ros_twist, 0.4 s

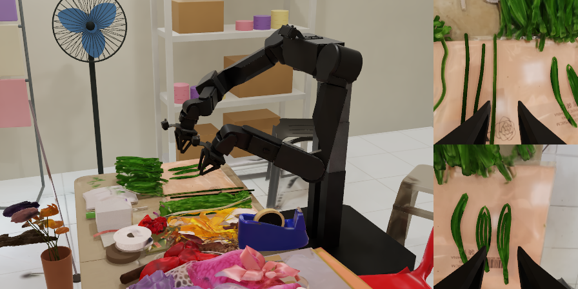R 462 -175 97, 26 -1 -97, 0 -100 1, 37. L 452 54 95, 54 -24 -81, -15 -97 18, 33. Camera 985 1688 821, -32 -88 -34, -94 34 0

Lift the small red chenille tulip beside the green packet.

right_twist: {linear: {x: 0.103, y: -0.001, z: 0.036}, angular: {x: -0.01, y: -0.10, z: -0.08}}
right_gripper: {position: 0.038}
left_twist: {linear: {x: -0.003, y: 0.081, z: 0.049}, angular: {x: 0.12, y: -0.12, z: 0.01}}
left_gripper: {position: 0.034}
